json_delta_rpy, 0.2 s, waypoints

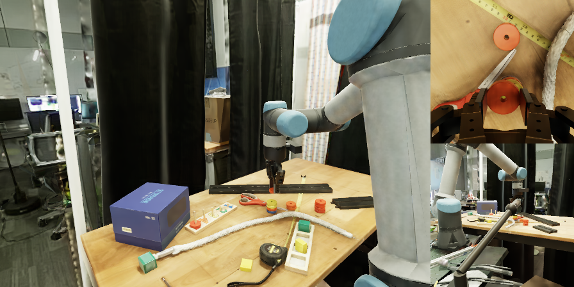R 524 -216 94, -1 0 -100, -80 61 1, 33. Camera 79 500 466, 70 -67 -24, -70 -71 -5

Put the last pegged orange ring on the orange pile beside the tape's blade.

{"arm": {"position": {"x": -22.4, "y": -25.6, "z": 0.0}, "rotation": {"roll": -0.2, "pitch": -0.3, "yaw": 0.1}, "grip": 0.18}}
